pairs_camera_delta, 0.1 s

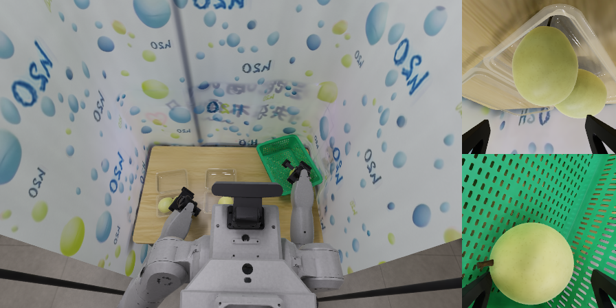R 379 113 1423, 17 8 98, 63 -78 -5, 89. L -266 236 1299, -38 7 92, -55 78 -28, 83. Camera 1343, -1 -53 -85

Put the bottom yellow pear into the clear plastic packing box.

R: position x=-7 y=+3 z=+10 rotation rx=+0.1 ry=-0.5 rz=+0.0 grip=+1 | L: position x=+0 y=+0 z=+0
